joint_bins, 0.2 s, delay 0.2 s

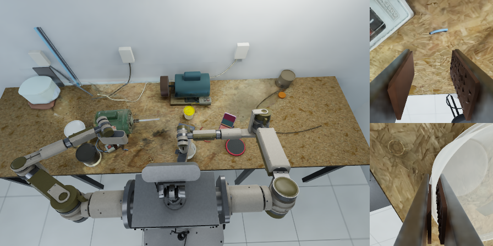R joints -22 87 -94 62 92 18, 309 -36 59, 12 -3 -99, 94 -30 12, 4. L joints 13 32 -117 -83 86 -56, 376 368 93, -8 0 -100, -6 -100 0, 34. Camera -100 -39 1272, 47 0 -88, -3 -100 -2

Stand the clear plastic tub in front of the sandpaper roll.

131 128 127 131 129 129 84 128 128 128 128 128 128 103
